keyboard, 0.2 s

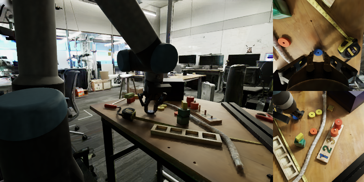R 64 223 628, -6 96 28, -98 0 -20, 33. Camera 250, 0 21 98, 100 2 0

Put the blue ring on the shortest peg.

> r12 x32
